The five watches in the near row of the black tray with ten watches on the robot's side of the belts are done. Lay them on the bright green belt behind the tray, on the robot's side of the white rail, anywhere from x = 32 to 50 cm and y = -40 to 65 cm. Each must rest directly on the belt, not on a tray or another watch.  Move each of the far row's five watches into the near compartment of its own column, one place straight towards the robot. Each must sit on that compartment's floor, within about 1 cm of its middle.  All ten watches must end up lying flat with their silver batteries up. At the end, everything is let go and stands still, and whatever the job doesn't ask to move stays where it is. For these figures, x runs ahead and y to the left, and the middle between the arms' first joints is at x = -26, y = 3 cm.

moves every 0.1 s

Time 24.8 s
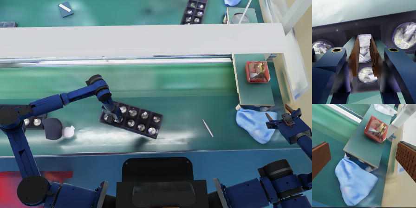C568 R633736341496561579588465531076 L449811355501600500410501544012

L500492501
L500492501
L500488500
L500491500
L500497500
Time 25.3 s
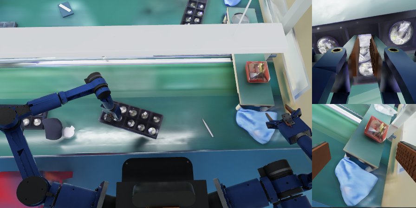C568 R633736341496561579588465531076 L449806356501600501410501544012

hold
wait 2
L500501504
L499501513500498500490
L496502524500495501490
L493503535500494501490
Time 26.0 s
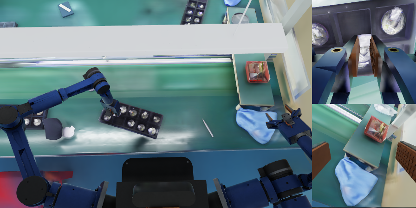C568 R633736341496561579588465531076 L447806364500600501408500540012

L491504542499493500490
L488504546499492500490
L485504549500491500490
L482504549500491500490
L478504547500491500490
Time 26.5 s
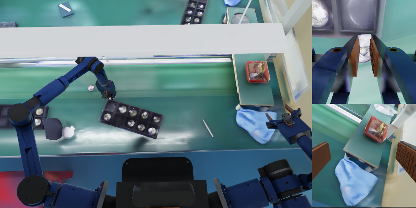C568 R633736341496561579588465531076 L438808390500600501403500525012

L478504541500491500490
L478503536500491500490
L480502530501493500490
L483501524501494500490
L486501517500495500490
